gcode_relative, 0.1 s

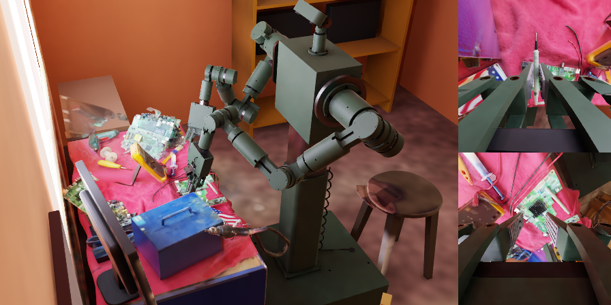R 425 -149 123, 28 25 -93, -76 64 -5, 40. L 494 10 86, 19 -21 -96, 19 -95 25, 9. Camera 879 1468 1289, -29 -77 -56, -94 35 0

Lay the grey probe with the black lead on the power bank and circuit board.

T1 G91 G1 X-14.1 Y-25.5 Z-1.0 A-0.4 B0.0 C0.0 S50.5
T2 G91 G1 X-13.7 Y2.4 Z-0.3 A2.7 B-0.9 C-9.0 S0.0
